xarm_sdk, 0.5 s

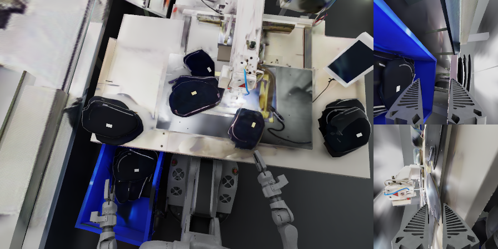R 479 -247 495, 89 37 -28, -26 -10 -96, 39. L 190 572 393, 88 29 -38, 36 11 93, 83. Camera 289 110 1719, 24 5 -97, 15 -99 -1
right.set_servo_cartesian([479.4, -247.4, 494.8, -106.1, 0.3, -67.4])
right.set_gripper_position(275)
left.set_servo_cartesian([189.7, 572.0, 393.1, 112.2, -0.2, 108.1])
left.set_gripper_position(589)

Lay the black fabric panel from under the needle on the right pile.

right.set_servo_cartesian([493.8, -244.2, 475.2, -106.3, -0.1, -67.4])
right.set_gripper_position(278)
left.set_servo_cartesian([189.7, 572.0, 392.9, 112.2, -0.2, 108.1])
left.set_gripper_position(604)
